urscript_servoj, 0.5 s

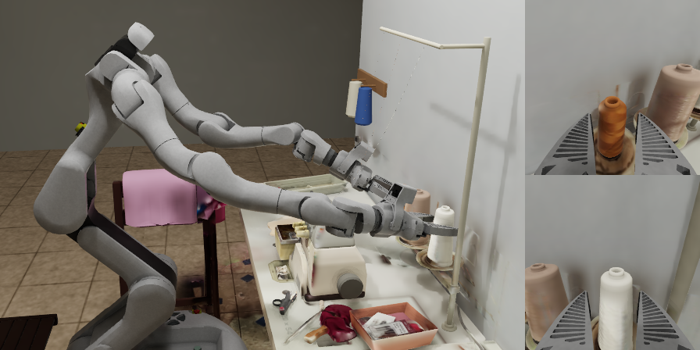R joints -11 -37 -10 -42 24 -7 42, 823 -406 259, 89 36 -28, 37 -93 0, 84. L joints 11 -11 29 -62 -16 37 13, 805 -137 225, 83 -33 -44, -37 -93 1, 76. Camera 213 -1733 904, 9 93 -34, 100 -10 0
servoj([-0.1840, -0.6429, -0.1758, -0.7401, 0.4142, -0.1152, 0.7414]) # right
rq_move(76) # right
servoj([0.1885, -0.1963, 0.5131, -1.0835, -0.2862, 0.6437, 0.2191]) # left
rq_move(93) # left

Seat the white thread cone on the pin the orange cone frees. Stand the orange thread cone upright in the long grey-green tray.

servoj([-0.1237, -0.6478, -0.2578, -0.6558, 0.4624, -0.0746, 0.7444]) # right
rq_move(88) # right
servoj([0.1522, -0.1760, 0.5456, -1.0356, -0.3324, 0.6120, 0.2257]) # left
rq_move(106) # left
